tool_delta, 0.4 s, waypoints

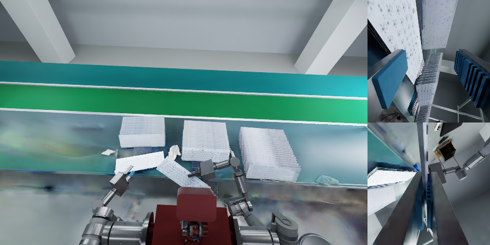R 72 1007 430, -91 38 -14, -7 -50 -86, 3. L -339 1072 489, 40 19 90, -5 -97 23, 49. Camera 1178, 2 75 66, 100 -3 0

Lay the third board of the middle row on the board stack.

R484551527471457548497 L500500500500500500501
